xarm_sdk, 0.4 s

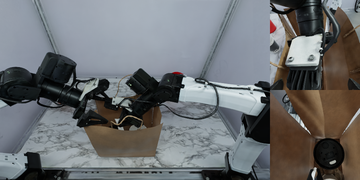R 124 55 224, -13 66 -74, 99 5 -13, 4. L 121 101 310, 7 -82 -57, -100 -7 -4, 94. Camera -176 7 647, 77 -1 -64, 0 -100 2
right.set_servo_cartesian([123.6, 55.0, 224.3, -170.2, -41.6, 86.5])
right.set_gripper_position(40)
left.set_servo_cartesian([121.2, 101.5, 310.0, -176.5, -54.9, -89.1])
left.set_gripper_position(847)

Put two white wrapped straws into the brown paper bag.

right.set_gripper_position(197)
left.set_servo_cartesian([122.0, 106.4, 303.4, -179.0, -52.8, -85.5])
left.set_gripper_position(850)
